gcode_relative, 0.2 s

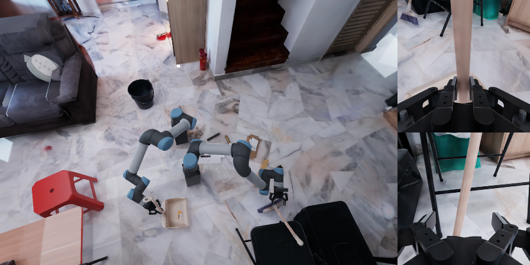R 620 -751 294, -26 -83 -49, -95 31 -2, 85. L -332 -523 297, 62 -57 -53, -66 -75 4, 17. Camera -92 -812 1918, 14 49 -86, 96 -28 0

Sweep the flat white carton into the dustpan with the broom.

T1 G91 G1 X5.4 Y10.1 Z-18.3 A-2.1 B-2.3 C-0.9 S84.8
T2 G91 G1 X0.0 Y0.0 Z0.0 A0.0 B0.0 C0.0 S0.0
